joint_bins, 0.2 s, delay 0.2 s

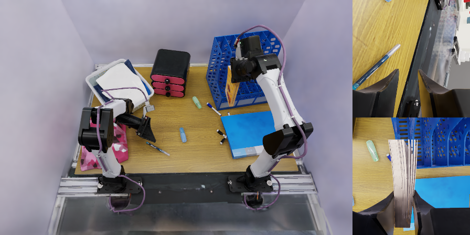R joints 13 98 112 -65 6 3, 398 -226 294, 62 4 -78, 12 -99 4, 22. L joints -5 104 58 -66 64 48, 201 149 97, -24 -88 -41, -49 -26 83, 30. Camera -170 42 962, 49 0 -87, -1 -100 0

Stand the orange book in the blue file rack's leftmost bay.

125 129 128 130 127 126 20 128 128 128 128 128 128 90
